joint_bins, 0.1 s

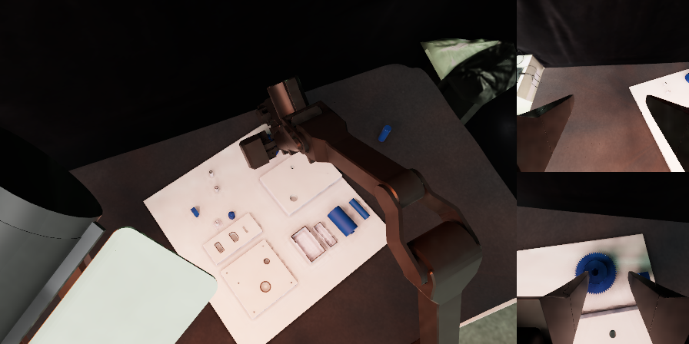R joints 7 123 90 -25 0 0, 525 -186 52, 52 7 -85, 13 -99 0, 46. L joints -1 71 73 -44 0 1, 354 242 279, 74 -2 -67, -4 -100 -1, 86. Camera 151 -6 778, 39 -14 -91, -36 -93 -1

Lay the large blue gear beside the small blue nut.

128 128 128 127 128 128 136 128 128 128 128 128 128 255
